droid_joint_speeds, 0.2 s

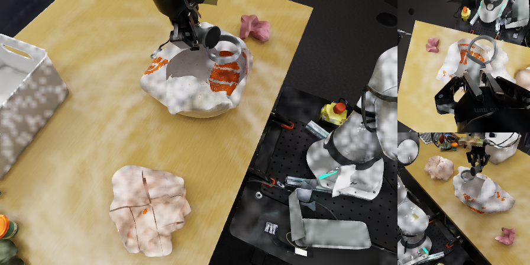R joints 13 -7 -1 -116 -13 94 -4, 451 37 238, -22 -28 -94, -33 92 -20, 41. Camera 240 437 658, 20 -40 -89, -89 -46 1

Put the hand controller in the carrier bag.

[-0.01, 0.09, -0.02, -0.15, -0.01, 0.23, 0.03, 0.99]
